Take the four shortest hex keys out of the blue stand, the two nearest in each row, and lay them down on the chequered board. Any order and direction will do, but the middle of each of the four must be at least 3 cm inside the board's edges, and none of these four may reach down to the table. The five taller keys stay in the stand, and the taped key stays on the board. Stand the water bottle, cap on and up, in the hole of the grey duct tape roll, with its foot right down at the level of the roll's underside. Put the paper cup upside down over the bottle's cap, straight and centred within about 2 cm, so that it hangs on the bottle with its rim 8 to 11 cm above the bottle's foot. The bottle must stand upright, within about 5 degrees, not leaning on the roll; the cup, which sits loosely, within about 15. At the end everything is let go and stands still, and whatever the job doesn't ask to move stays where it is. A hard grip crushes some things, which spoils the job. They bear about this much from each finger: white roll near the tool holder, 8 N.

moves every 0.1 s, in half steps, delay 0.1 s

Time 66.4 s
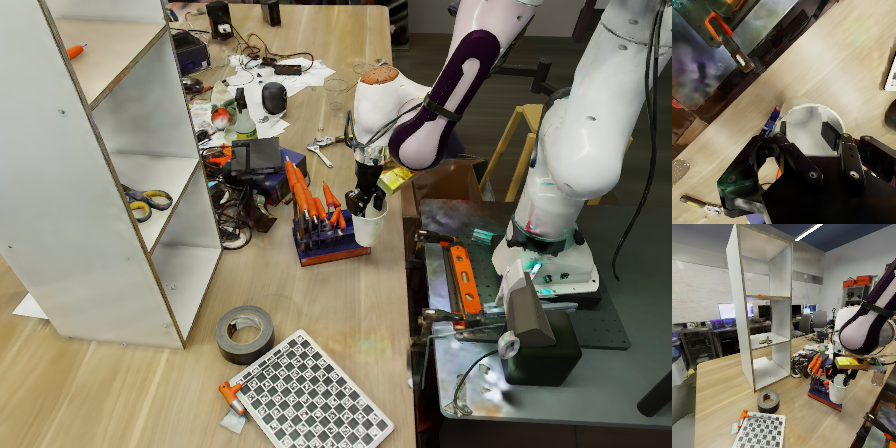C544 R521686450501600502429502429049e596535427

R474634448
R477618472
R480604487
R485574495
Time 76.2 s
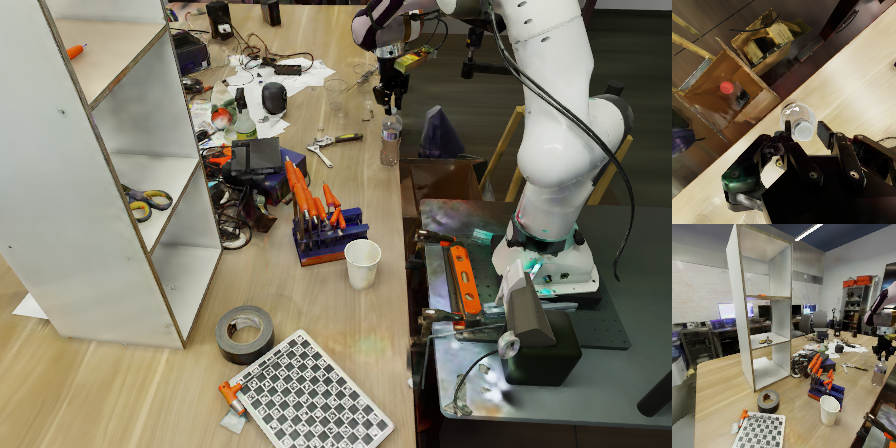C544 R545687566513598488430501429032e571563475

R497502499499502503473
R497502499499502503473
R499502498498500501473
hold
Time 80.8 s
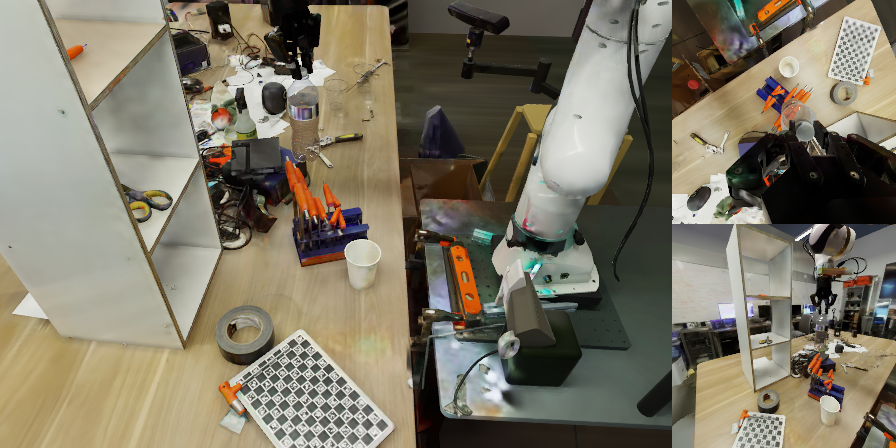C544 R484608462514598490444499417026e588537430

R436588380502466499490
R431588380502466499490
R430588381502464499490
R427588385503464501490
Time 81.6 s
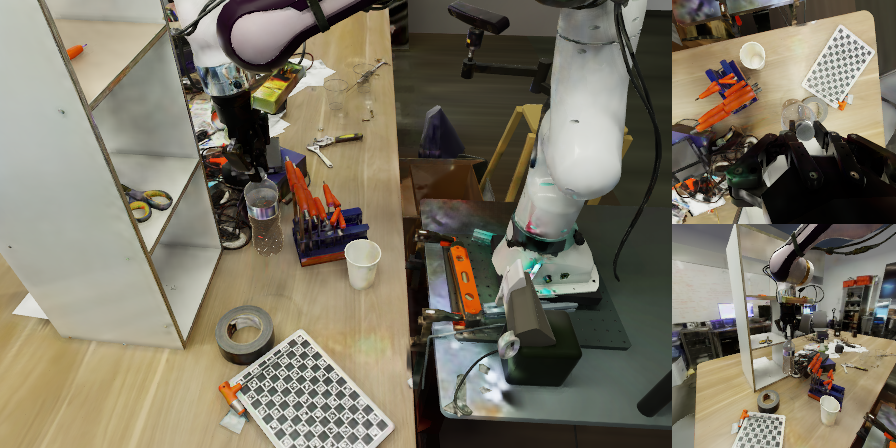C544 R465637420517598493474497403026e571542426

R426578421507468500490
R439576444506476501490
R447574460506484501490
R457572473507490503490
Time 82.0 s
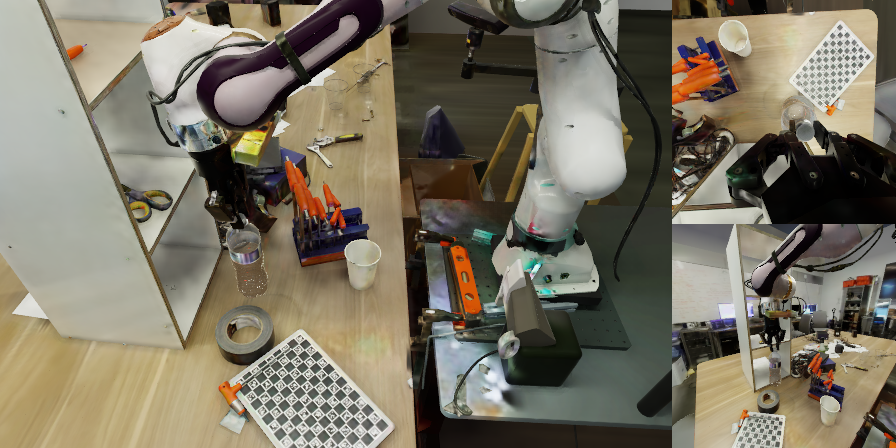C544 R458650404518598495487497401026e560549423

R460570478508492502490
R463570476508494502490
R465570470508496502490
R468560480508498502490
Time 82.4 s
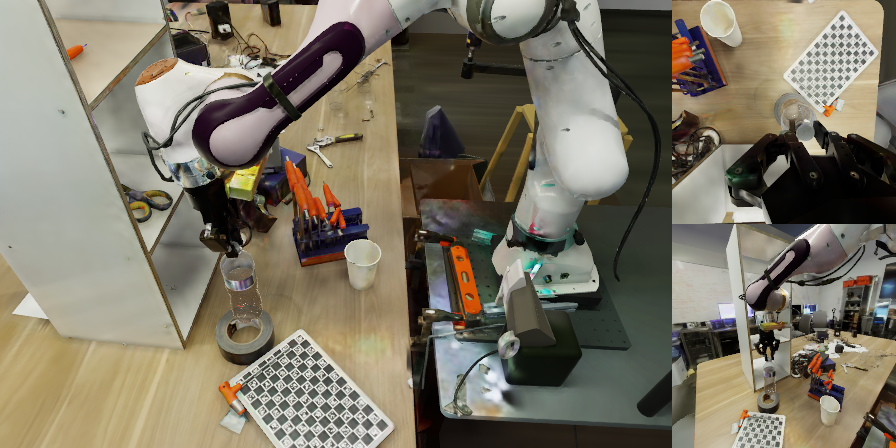C544 R454663399518598495490497401026e554554422

R472548489508498502490
R476524503508498502490
R479506511509498504490
R481492515509498504490
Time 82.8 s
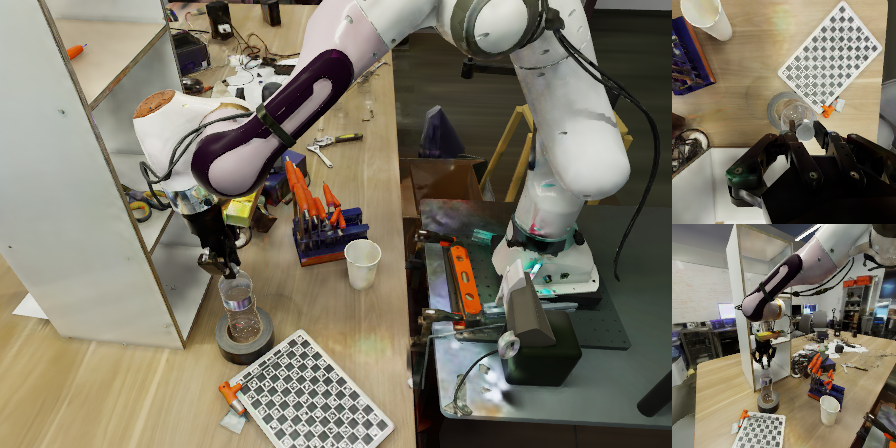C544 R453671395519598495490497401026e549558421

R484488515509498504490
R485488514509498504490
R486490516508498502490
R490492511506500501490
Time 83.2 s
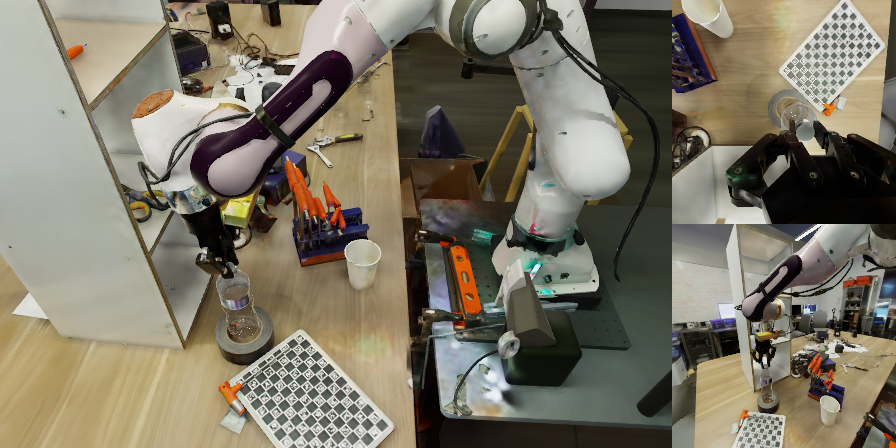C544 R451671395518598496491498400026e549558421

R494496506
hold
hold
hold
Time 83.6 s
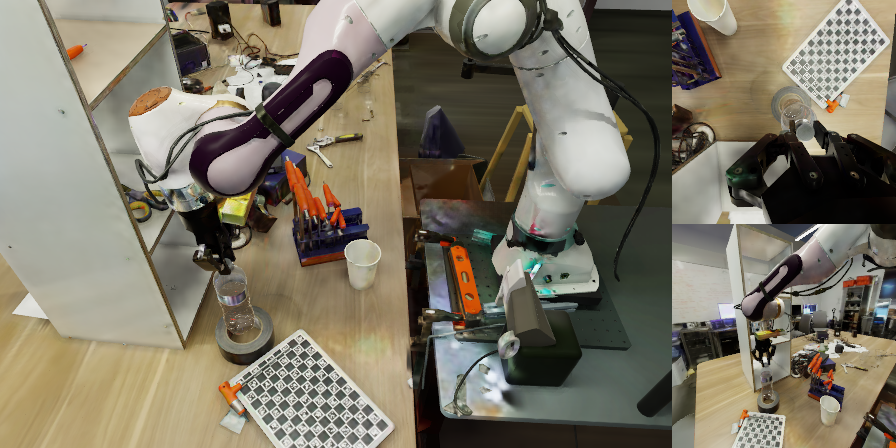C544 R450670396517599498491500400026e549558421

hold
hold
hold
hold
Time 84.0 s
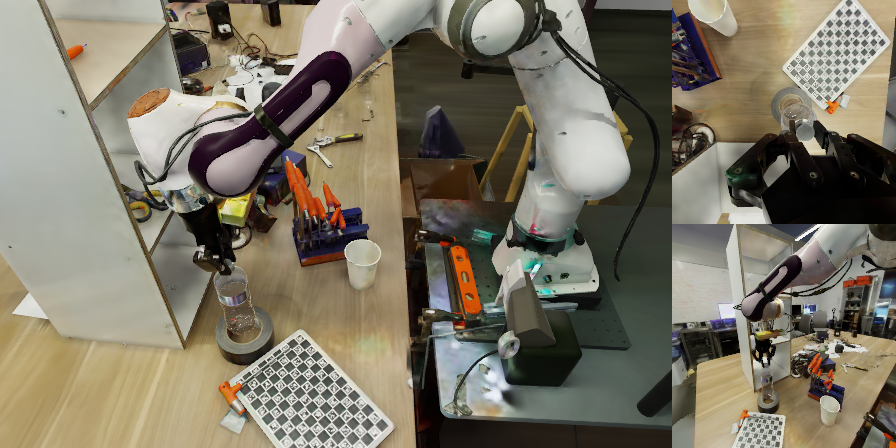C544 R450670396517598498491500400026e548559421

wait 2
R503502501
R506508501
R506518501
R506526501
R506542501
R504554502
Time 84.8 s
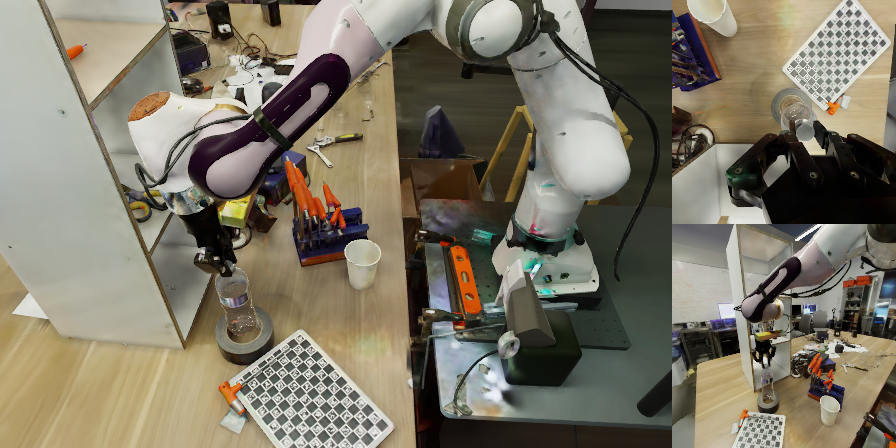C544 R451672396518598498491500400026e548560421

R501562502
R502566503
R502562503
R503556505
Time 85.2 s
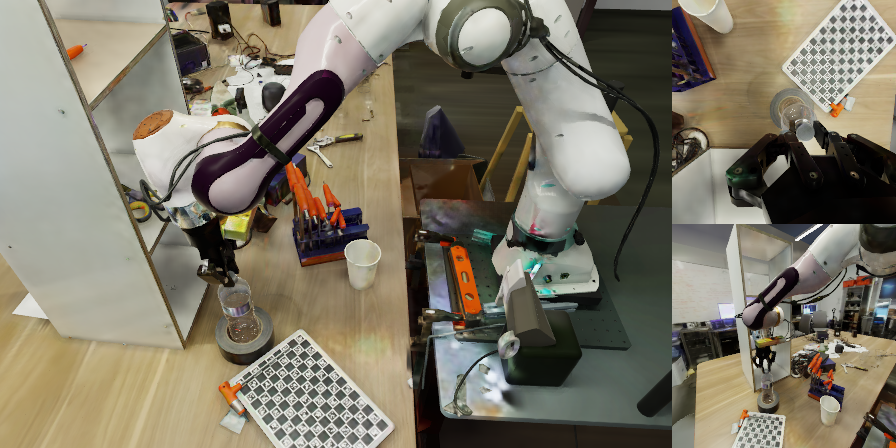C544 R451680396519598498491500400026e545563421

R503542505
R503532505
R504518507
R504510507
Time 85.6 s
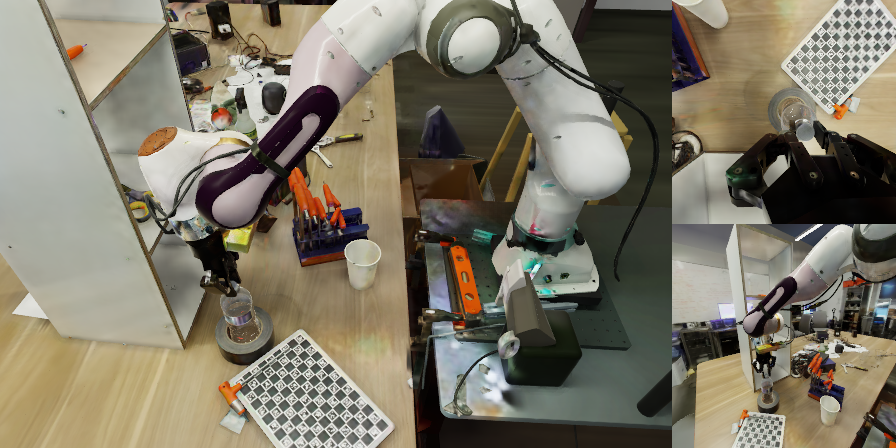C544 R451686396519598497491499400026e543565421

R503504508
R504506507
R504506507
R504506507
R507504507
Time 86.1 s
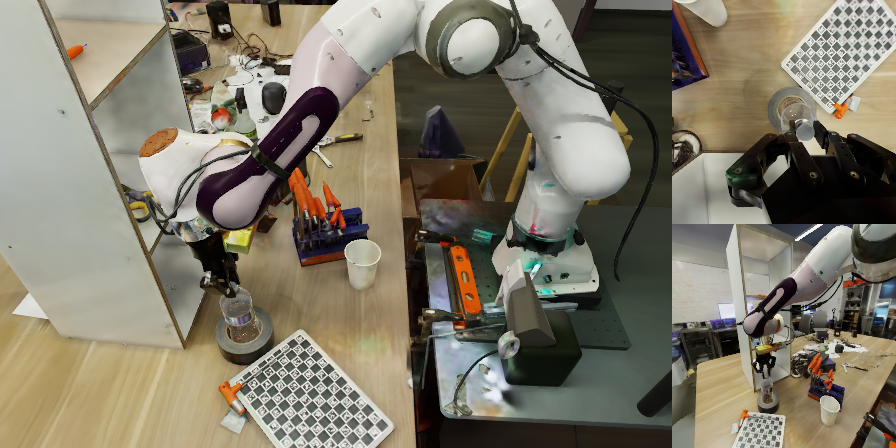C544 R450687396519598497490499400026e543566421

R507504507
R507504507
R504504507
R504504507
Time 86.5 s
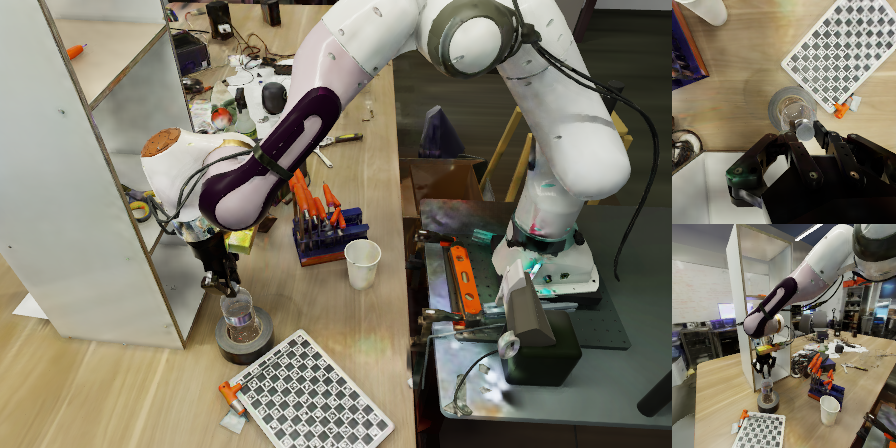C544 R451687396518598498491499400026e543565421

R503504505
R503504505503500501540
R503504505503500501540
R503504505503500501540
